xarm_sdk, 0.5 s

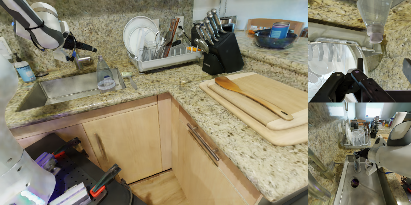R 574 395 321, 87 -2 -49, 4 100 3, 60. Camera 44 -436 522, 66 51 -55, 57 -82 -7
arm.set_servo_cartesian([574.1, 394.5, 321.3, 177.0, 60.3, 175.0])
arm.set_gripper_position(574)

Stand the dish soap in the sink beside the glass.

arm.set_servo_cartesian([542.8, 362.0, 430.8, 180.1, 58.0, 177.3])
arm.set_gripper_position(847)
